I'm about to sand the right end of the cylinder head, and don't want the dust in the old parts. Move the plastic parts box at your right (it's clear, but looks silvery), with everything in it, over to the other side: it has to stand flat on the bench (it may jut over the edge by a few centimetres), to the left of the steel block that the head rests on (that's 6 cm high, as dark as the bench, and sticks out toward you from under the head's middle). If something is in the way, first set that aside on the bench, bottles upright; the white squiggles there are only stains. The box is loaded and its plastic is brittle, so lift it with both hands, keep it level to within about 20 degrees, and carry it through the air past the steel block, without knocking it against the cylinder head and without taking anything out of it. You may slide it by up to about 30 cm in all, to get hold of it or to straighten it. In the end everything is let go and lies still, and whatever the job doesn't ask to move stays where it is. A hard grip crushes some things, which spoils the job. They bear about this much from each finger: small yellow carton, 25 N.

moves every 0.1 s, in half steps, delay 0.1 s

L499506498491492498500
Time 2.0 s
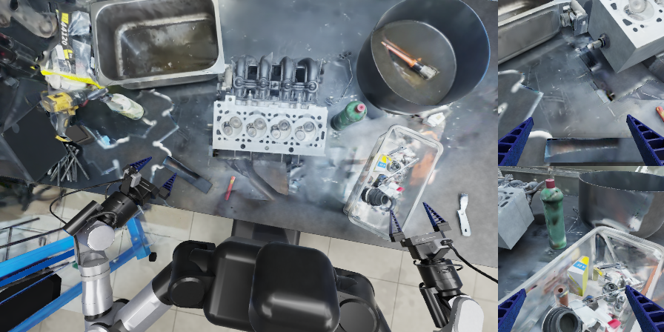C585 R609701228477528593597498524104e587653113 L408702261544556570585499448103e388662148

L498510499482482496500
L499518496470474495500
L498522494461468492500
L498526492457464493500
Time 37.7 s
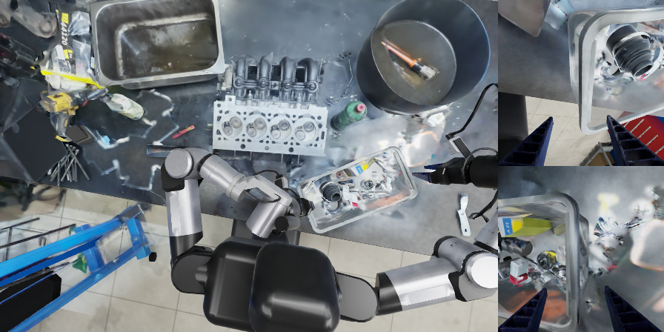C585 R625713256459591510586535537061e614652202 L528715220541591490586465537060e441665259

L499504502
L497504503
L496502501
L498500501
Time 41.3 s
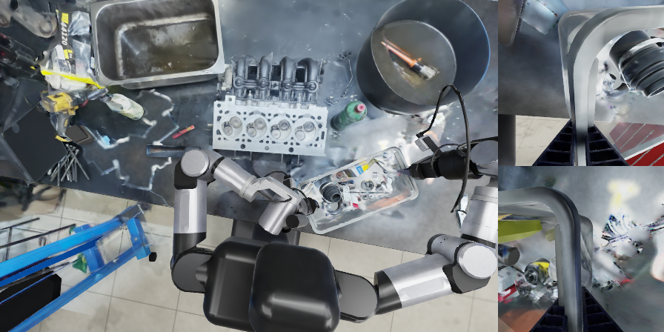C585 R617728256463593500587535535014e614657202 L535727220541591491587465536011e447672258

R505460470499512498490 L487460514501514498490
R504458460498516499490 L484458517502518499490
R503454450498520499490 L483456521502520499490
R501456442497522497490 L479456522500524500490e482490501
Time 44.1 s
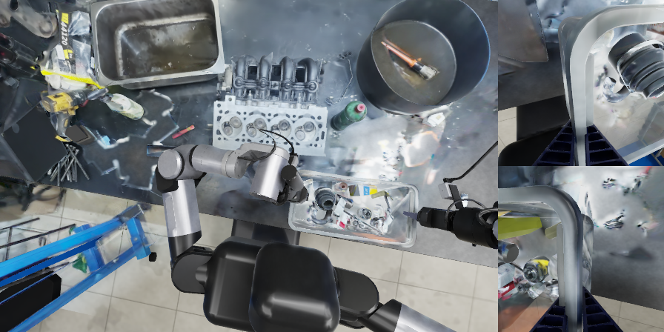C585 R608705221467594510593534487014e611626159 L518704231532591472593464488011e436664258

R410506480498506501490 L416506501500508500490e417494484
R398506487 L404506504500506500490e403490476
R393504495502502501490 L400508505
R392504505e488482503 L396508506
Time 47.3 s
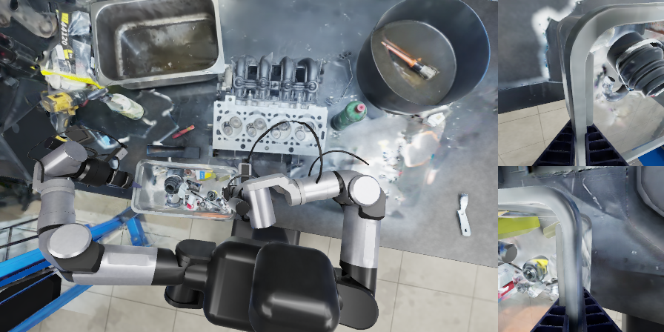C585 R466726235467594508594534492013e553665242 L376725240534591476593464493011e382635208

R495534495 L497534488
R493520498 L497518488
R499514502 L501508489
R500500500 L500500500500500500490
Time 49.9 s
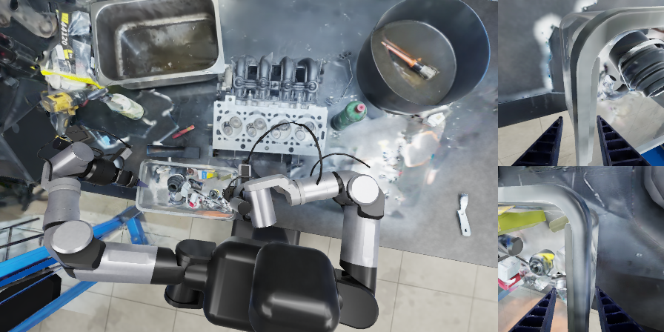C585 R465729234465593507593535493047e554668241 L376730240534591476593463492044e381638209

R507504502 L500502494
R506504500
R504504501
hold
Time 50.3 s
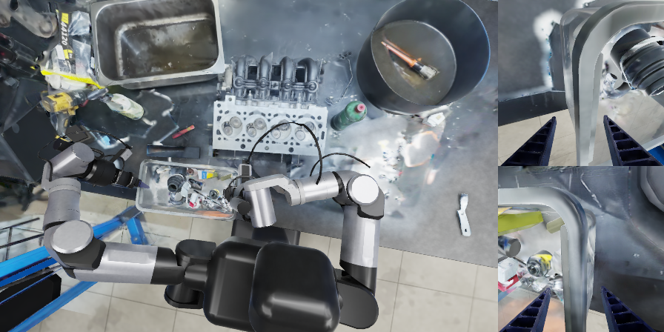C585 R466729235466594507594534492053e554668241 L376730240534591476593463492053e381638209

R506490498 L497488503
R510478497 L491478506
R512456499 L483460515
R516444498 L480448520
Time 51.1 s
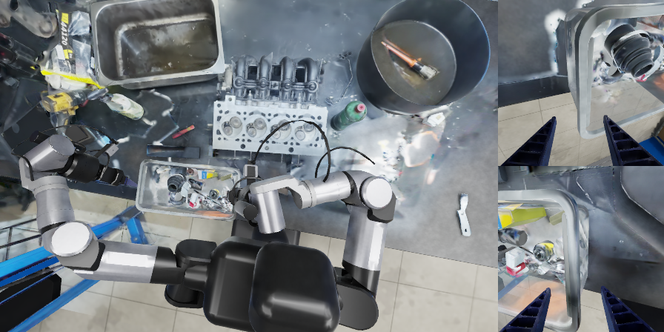C585 R472715233467594506594534492053e558661242 L371716243534591475593463492053e381640210

R502486499 L498490507
R500494500 L500496506
hold
hold
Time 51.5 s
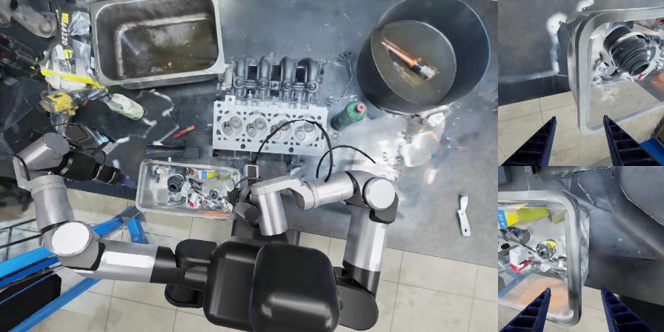C585 R472713233467594507594534492053e558659242 L370714244534591475593463492053e381641211

hold
hold
hold
hold
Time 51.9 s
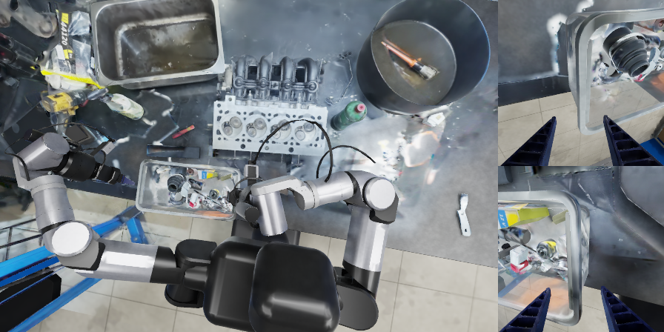C585 R472713233467594507594534492053e558659242 L370714244534591476593463492053e380641211

hold
hold
hold
hold
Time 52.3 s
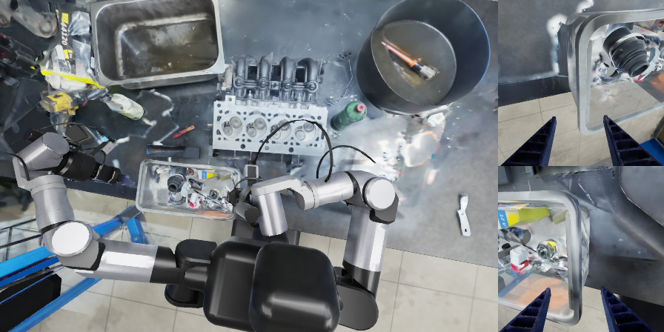C585 R472713233467594507594534492053e558659242 L370714244534591476593463492053e380641211

hold
hold
hold
hold
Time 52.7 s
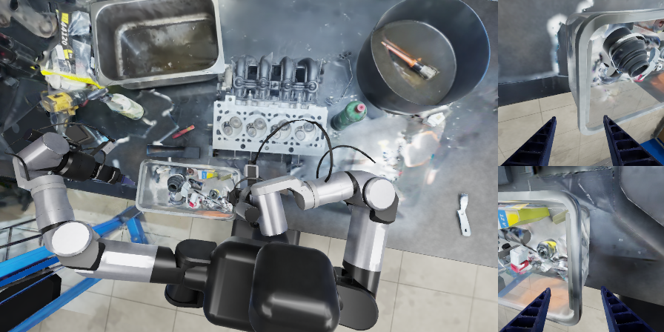C585 R472713233467594507594534492053e558659242 L370714244534591476593463492053e380641211

done
